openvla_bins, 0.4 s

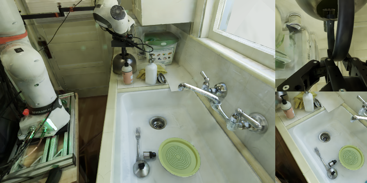R -100 -356 986, -2 3 100, -100 0 -2, 22. Camera 509, -5 -81 -58

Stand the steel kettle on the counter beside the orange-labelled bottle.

127 128 127 128 128 128 0
